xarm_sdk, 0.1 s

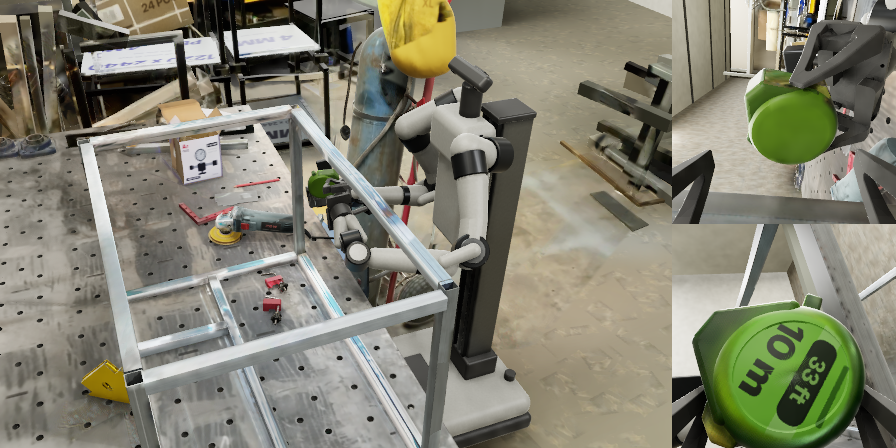R 391 -72 207, 41 65 65, 91 -31 -26, 83. L 396 1 230, -10 -99 1, -11 0 -99, 89. Camera 933 1493 1217, -28 -77 -56, -94 34 0
right.set_servo_cartesian([391.3, -71.6, 206.7, -22.0, -45.8, -92.7])
right.set_gripper_position(788)
left.set_servo_cartesian([395.6, 0.6, 230.5, -89.5, -6.3, 174.1])
left.set_gripper_position(839)

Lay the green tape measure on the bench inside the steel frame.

right.set_servo_cartesian([391.2, -72.4, 209.5, -20.6, -45.6, -93.9])
right.set_gripper_position(410)
left.set_servo_cartesian([395.7, 0.5, 230.3, -89.6, -6.3, 174.1])
left.set_gripper_position(850)
